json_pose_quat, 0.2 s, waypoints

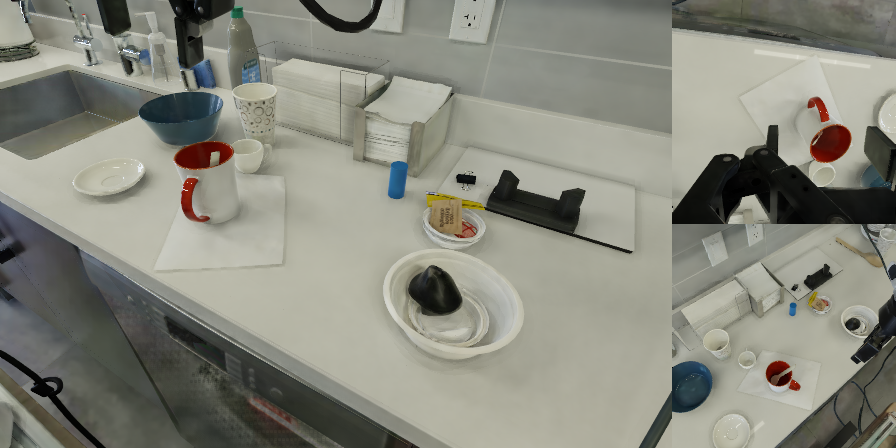R 289 -129 317, 5 26 -97, -16 96 25, 67. Camera 84 -421 396, 66 41 -63, 52 -85 0
{"arm": {"position": [0.289, -0.129, 0.317], "rotation": [0.035, -0.075, 0.988, 0.127], "gripper": 0.067}}

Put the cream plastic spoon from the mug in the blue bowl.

{"arm": {"position": [0.307, -0.115, 0.297], "rotation": [0.034, 0.081, 0.990, 0.114], "gripper": 0.036}}
